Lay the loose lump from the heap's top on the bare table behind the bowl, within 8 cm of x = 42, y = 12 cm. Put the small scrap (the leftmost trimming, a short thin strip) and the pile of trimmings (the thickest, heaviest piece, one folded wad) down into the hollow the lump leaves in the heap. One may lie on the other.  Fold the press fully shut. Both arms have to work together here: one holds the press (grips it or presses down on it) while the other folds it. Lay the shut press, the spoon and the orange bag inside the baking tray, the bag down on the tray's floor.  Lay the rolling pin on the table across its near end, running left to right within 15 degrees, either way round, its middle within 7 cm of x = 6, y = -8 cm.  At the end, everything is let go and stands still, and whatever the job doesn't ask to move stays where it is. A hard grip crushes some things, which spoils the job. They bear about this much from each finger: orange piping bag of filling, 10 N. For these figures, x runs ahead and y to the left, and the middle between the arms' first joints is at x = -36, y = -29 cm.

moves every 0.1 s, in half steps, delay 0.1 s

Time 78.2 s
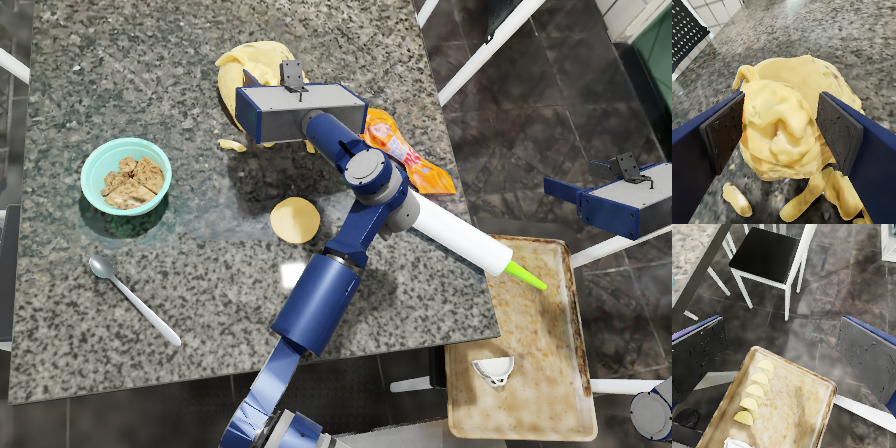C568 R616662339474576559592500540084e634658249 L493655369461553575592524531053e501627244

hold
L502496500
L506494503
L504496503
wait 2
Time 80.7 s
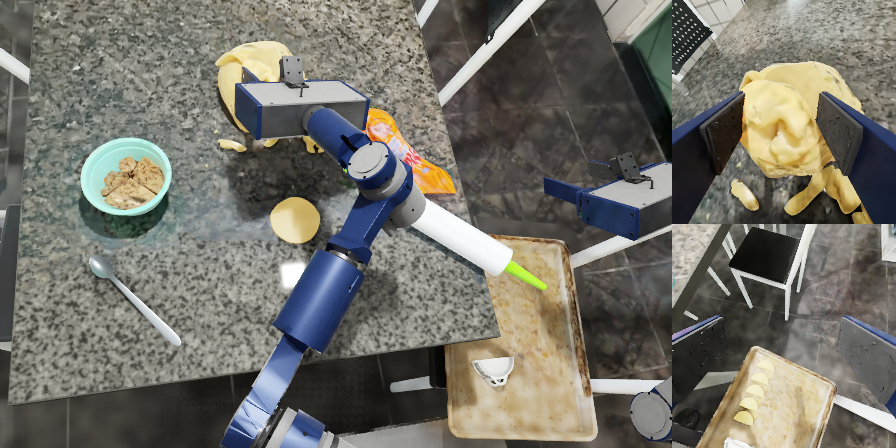C568 R616662339474576559592500540084e634658249 L493652368460554574592525532052e501626245

L498476498
L496478497
L492478497
L493478495
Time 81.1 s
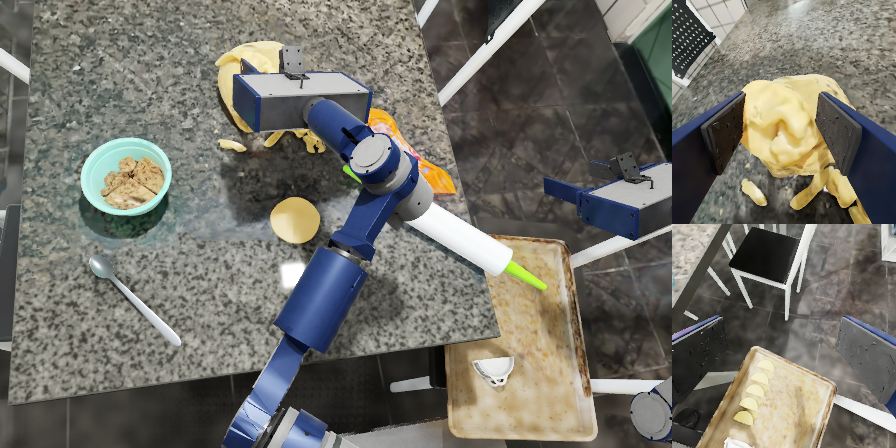C568 R616662339474576559592500540084e634658249 L492647368460554574592524532052e502625245

L493478495
L492478497500500500506
L490478496
L494486497500500500506
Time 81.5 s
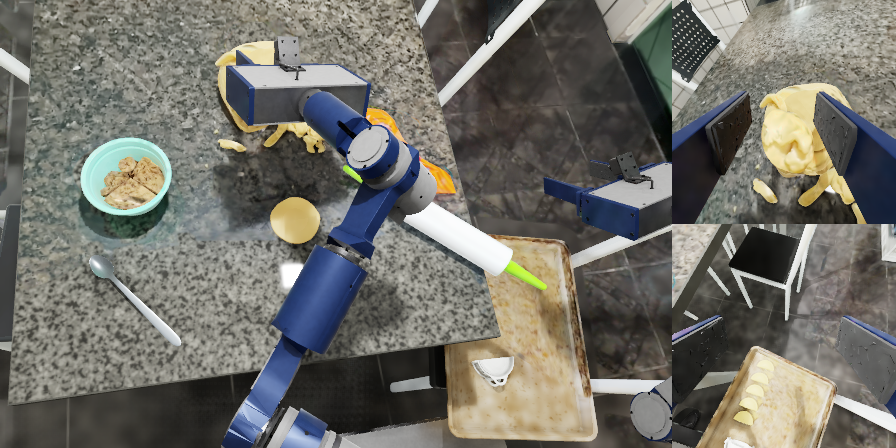C568 R616662339474576559592500540084e634658249 L491642367460554574592525532048e502625245

L500500500
L500500500500500500506
hold
L500500500500500500506
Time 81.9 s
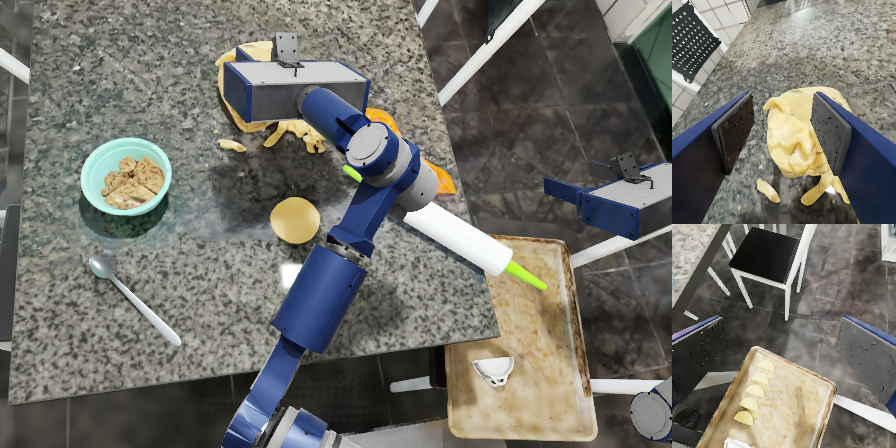C568 R616662339474576559592500540084e634658249 L490641367460554574592524532044e502625245

hold
L500500500500500500506
hold
L500500500500500500506
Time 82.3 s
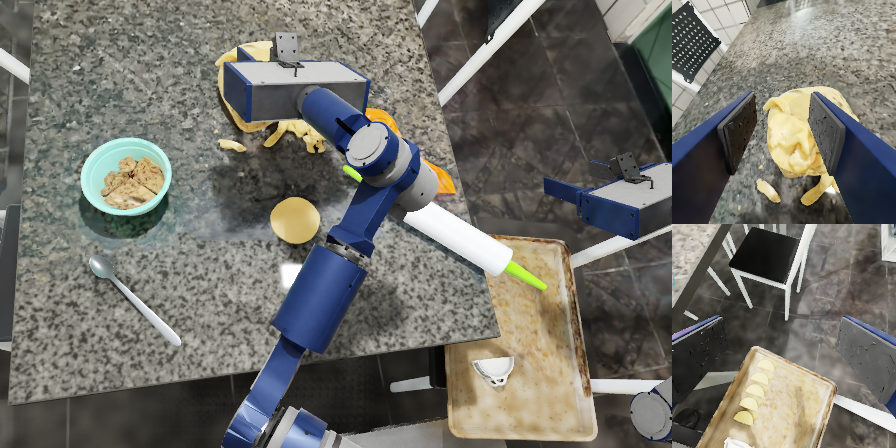C568 R616662339474576559592500540084e634658249 L490641367460554574592525532040e502625245

hold
L500500500500500500506
hold
L500500500500500500506
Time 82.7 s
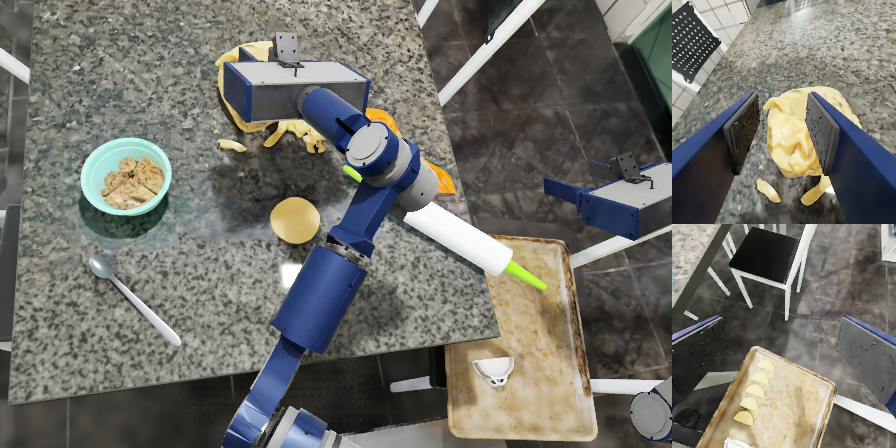C568 R616662339474576559592500540084e634658249 L490641367460554574592525532035e502625245

hold
L500500500500500500506
hold
L500500500500500500506
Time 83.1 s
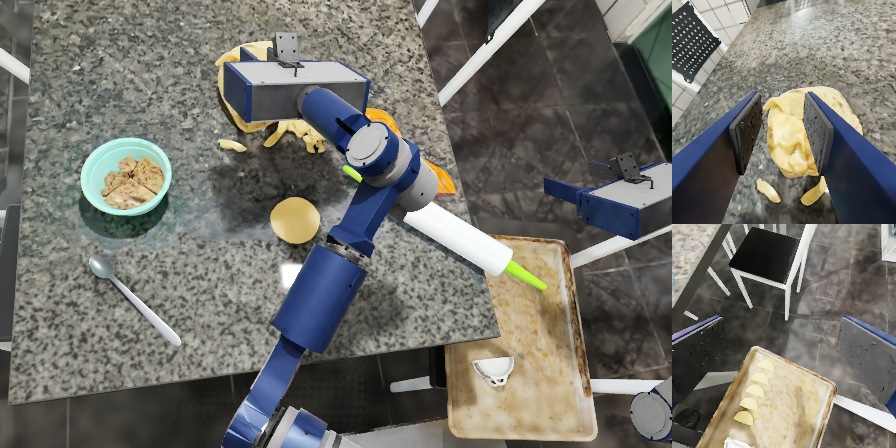C568 R616662339474576559592500540084e634658249 L490641367460554574592525532031e502625245

hold
L500500500500500500506
hold
L500500500500500500506
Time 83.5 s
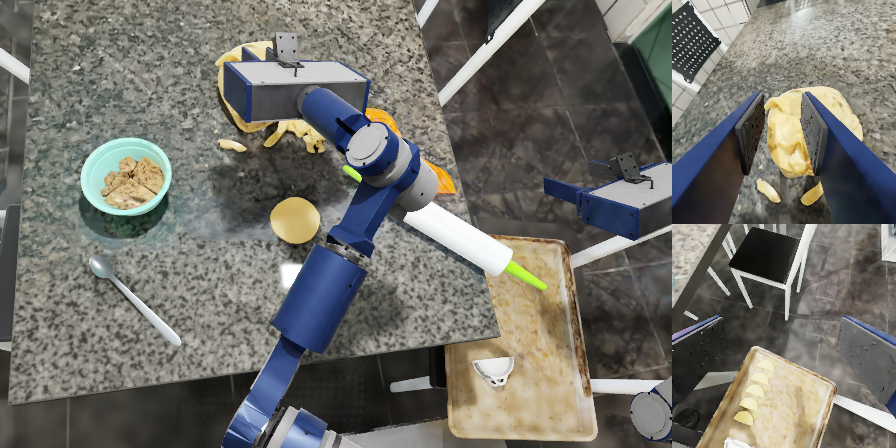C568 R616662339474576559592500540084e634658249 L490641367460554574592525532027e502625245

hold
L500500500500500500506
hold
L500500500500500500506
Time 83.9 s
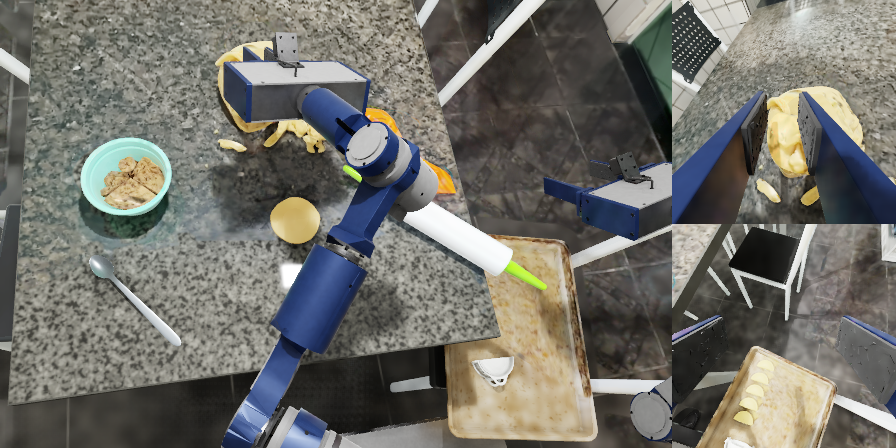C568 R616662339474576559592500540084e634658249 L490641367460554574592525532023e502625245

hold
L500500500500500500506
hold
L500500500500500500506
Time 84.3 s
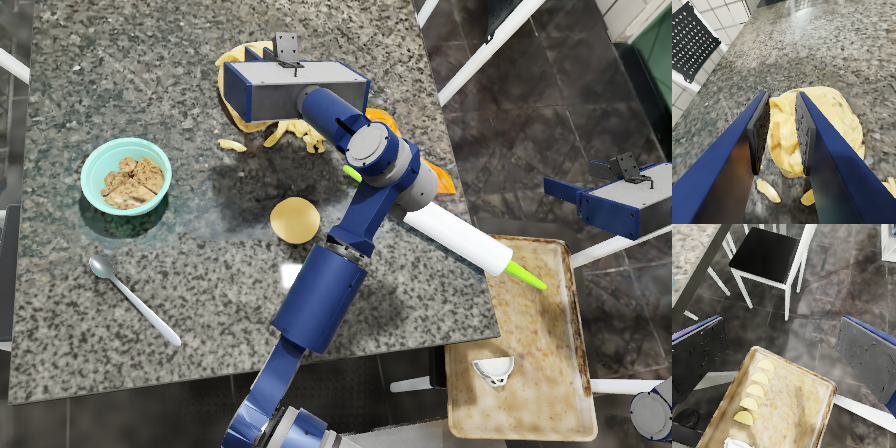C568 R616662339474576559592500540084e634658249 L490641367460554574592525532018e502625245

hold
L500500500500500500506
hold
L500500500500500500506
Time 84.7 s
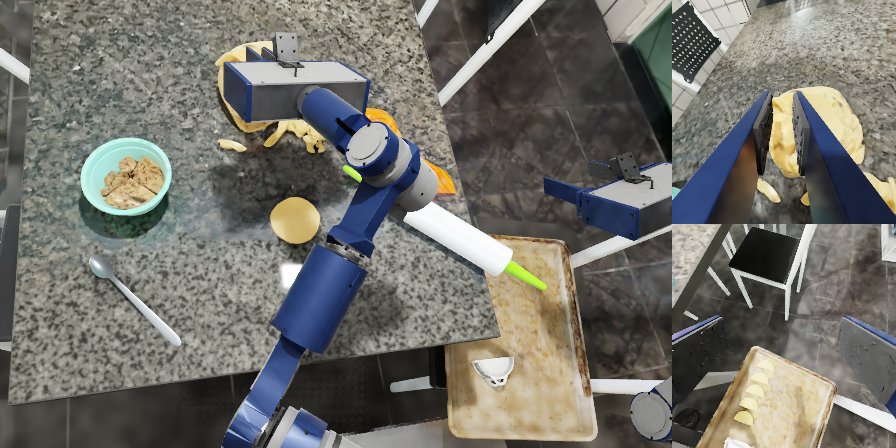C568 R616662339474576559592500540084e634658249 L490641367460554574592525532014e502625245

hold
L500500500500500500506
hold
L500500500500500500506
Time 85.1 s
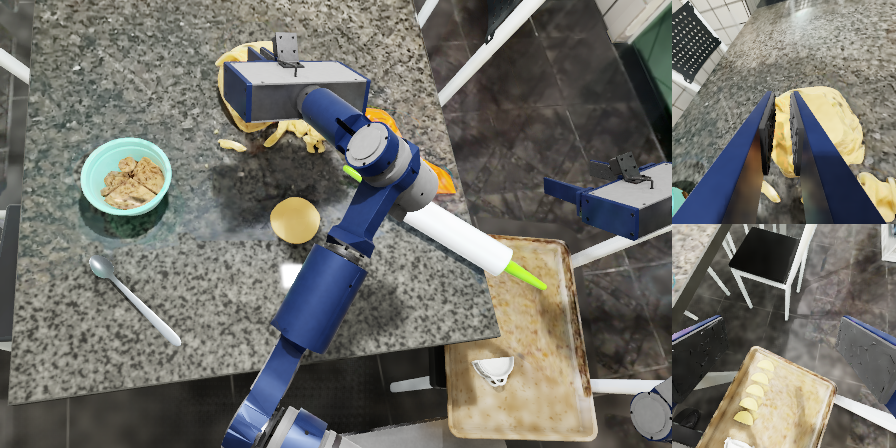C568 R616662339474576559592500540084e634658249 L490641367460554574592525532010e502625245

hold
L500500500500500500506
hold
L500500500500500500506
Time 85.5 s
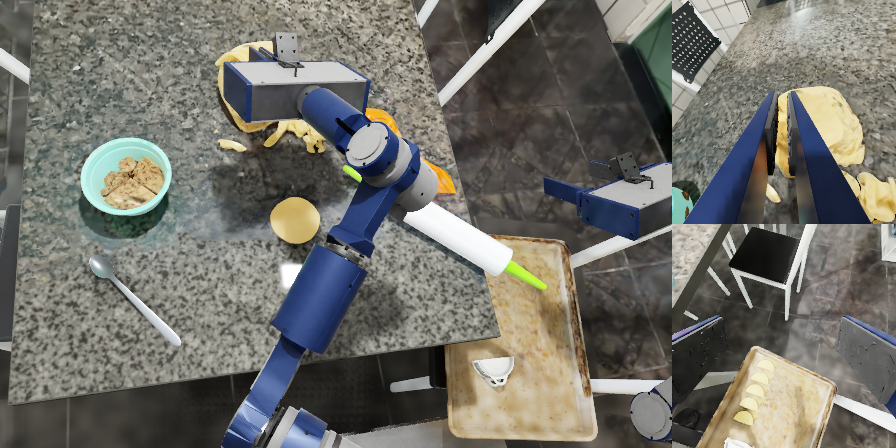C568 R616662339474576559592500540084e634658249 L490641367460554574592525532005e502625245

hold
L500498500500500500506
hold
L500500500500500500506
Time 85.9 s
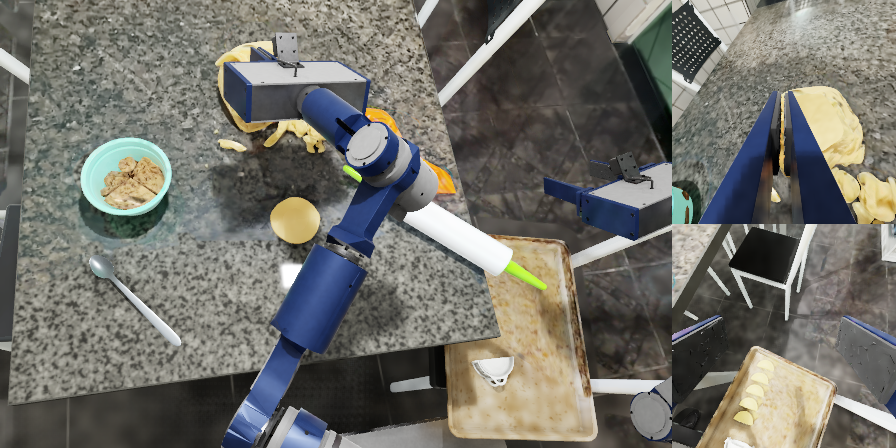C568 R616662339474576559592500540084e634658249 L490641366460554574592525532001e502625245

hold
hold
hold
L500500500500500500540
L500500500500500500540
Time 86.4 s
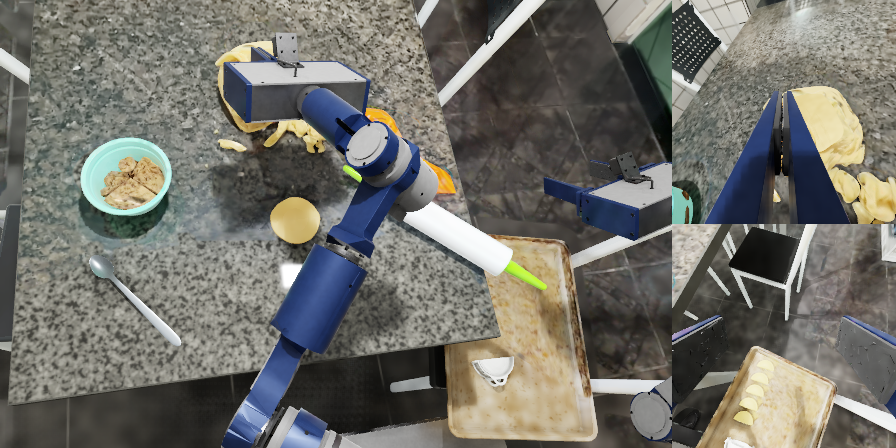C568 R616662339474576559592500540084e634658249 L490641366460554574592525532011e502625245

L500500500500500500540
L500500500500500500540
L500500500500500500526
L500500500500500500507
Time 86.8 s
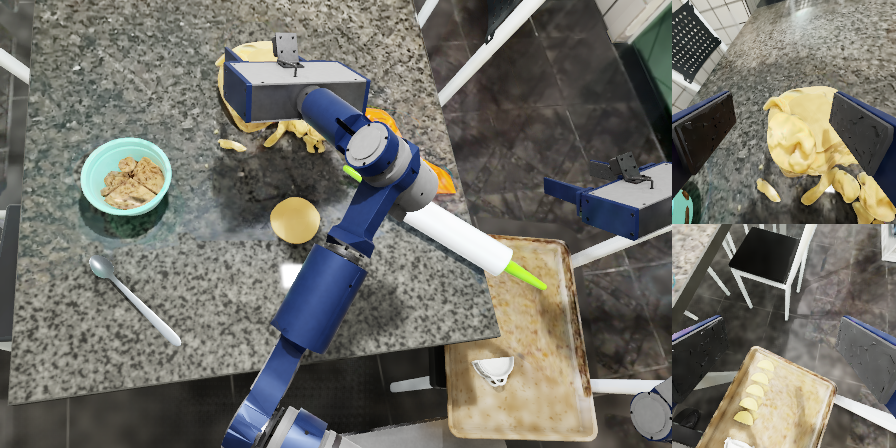C568 R616662339474576559592500540084e634658249 L490641366460554574592525532077e502625245

hold
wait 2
L500506500500500498500
L500512500501500496500
L500512500503500494500
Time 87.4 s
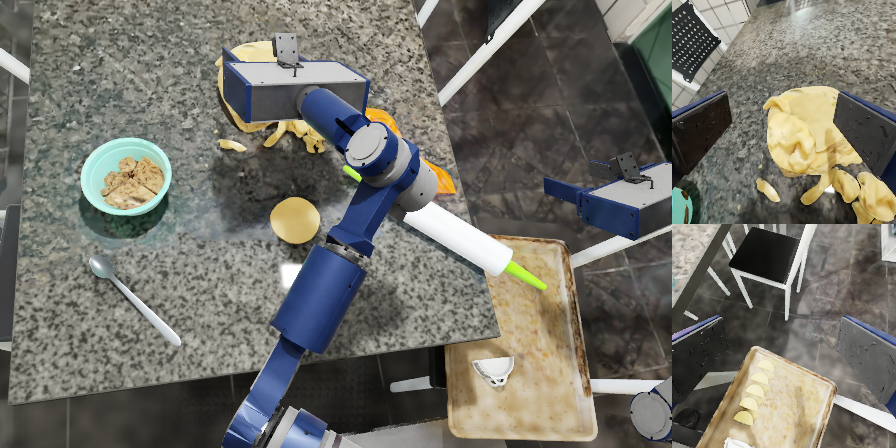C568 R616662339474576559592500540084e634658249 L490641366460554574592524532081e502625245

L498510500
L498510500501500496500
L500508500
L500508500501500496500
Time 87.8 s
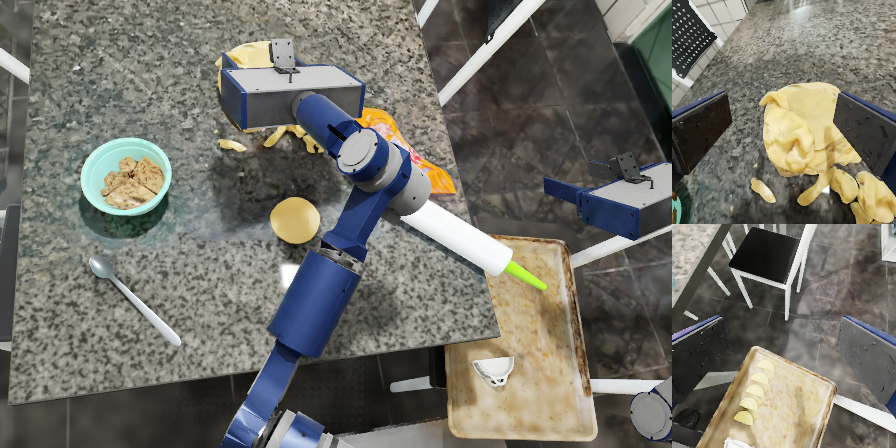C568 R616662339474576559592500540084e634658249 L490644366462554575593521532081e501627244

L500508500
L500508500
L500506500500500498500
L500504500
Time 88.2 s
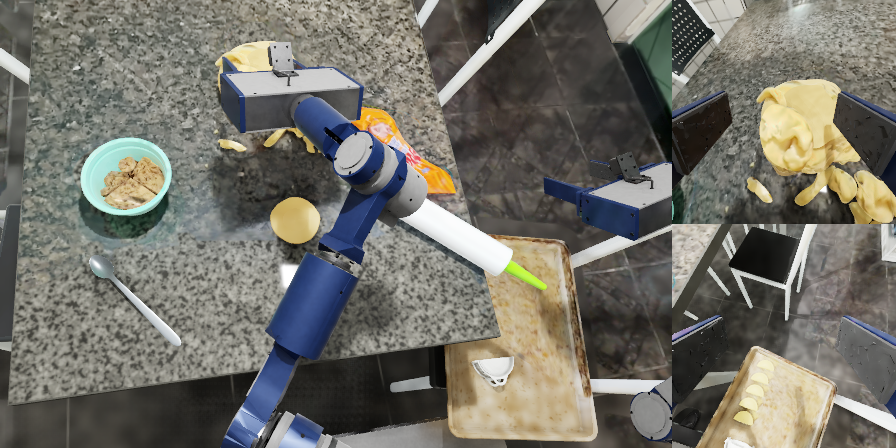C568 R616662339474576559592500540084e634658249 L490645366463555575593519532081e501628243

L498504500502500498500
L498504500
L500506500500500498500
L500504500
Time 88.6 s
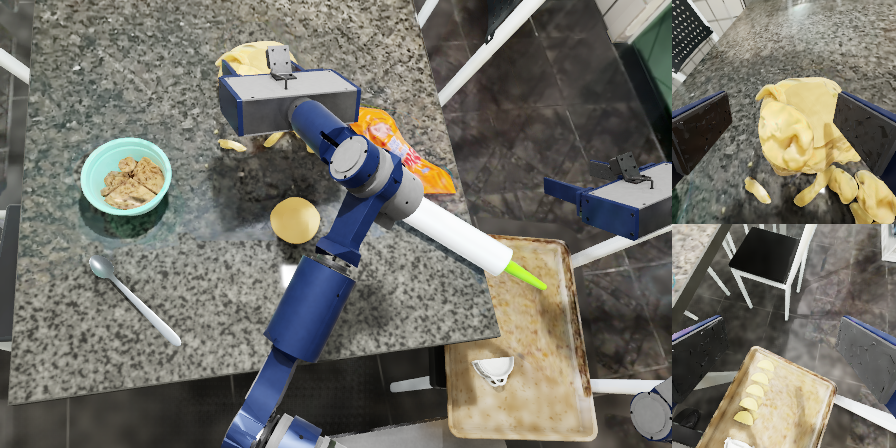C568 R616662339474576559592500540084e634658249 L490646366464555576593517532081e501630243

L500504500500500498500
L500506500
L500506500501500496500
L500504500
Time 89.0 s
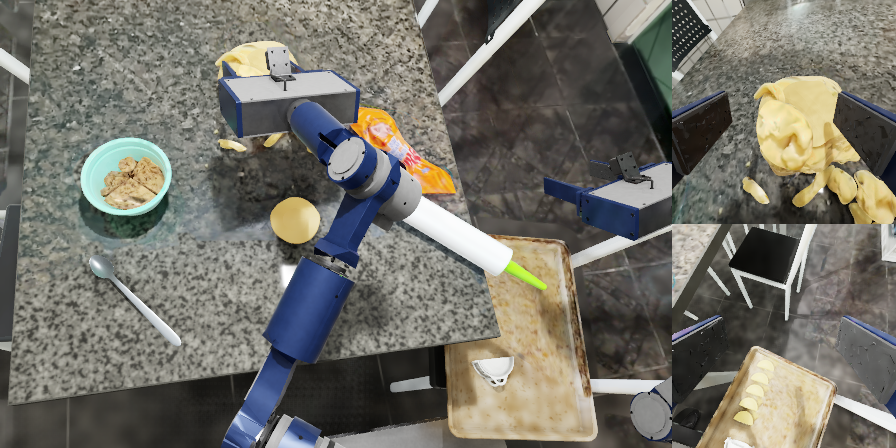C568 R616662339474576559592500540084e634658249 L490647366465555576593516532081e501630243

L500504500
L500504500
hold
hold
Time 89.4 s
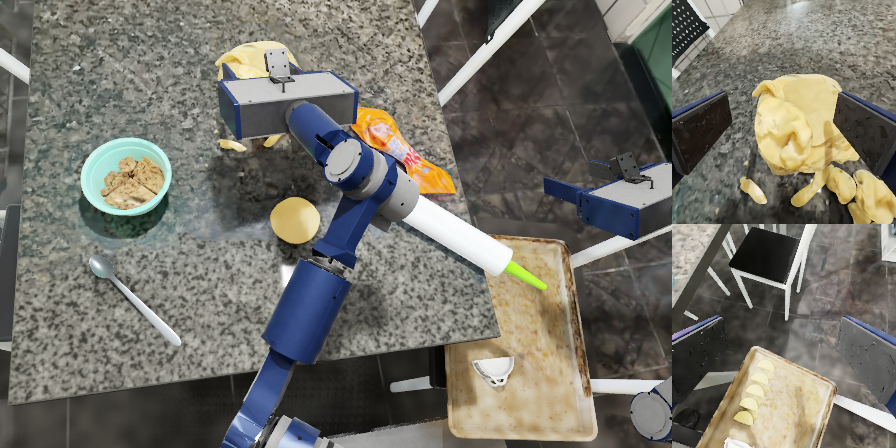C568 R616662339474576559592500540084e634658249 L490648366466555576594515532081e501631242

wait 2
L500506502504498511500
L502510502508494524500
L502514502510494530500
L502512502508494528500
